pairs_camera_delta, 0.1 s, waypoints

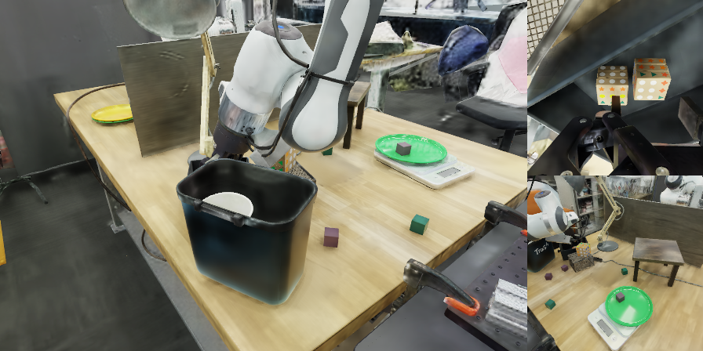R -104 14 732, -37 69 63, -48 44 -76, 58. Camera 428, -2 -87 -50

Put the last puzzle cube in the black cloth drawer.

position x=+0 y=+0 z=-1 rotation rx=+0.0 ry=+0.1 rz=-0.2 grip=-1
